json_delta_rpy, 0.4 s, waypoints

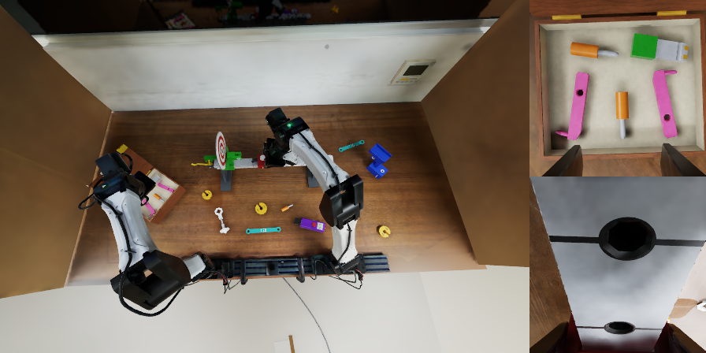R 386 11 152, -2 40 -92, -100 -4 1, 47. L 270 452 196, 25 33 -91, 80 -59 0, 40. Camera 40 22 909, 35 0 -94, -3 -100 -1

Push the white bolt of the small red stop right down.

{"right": {"position": {"x": 0.2, "y": -0.3, "z": 0.0}, "grip": 0.67}, "left": {"position": {"x": -0.1, "y": 0.2, "z": 0.2}, "rotation": {"roll": 0.1, "pitch": 0.1, "yaw": 0.0}}}
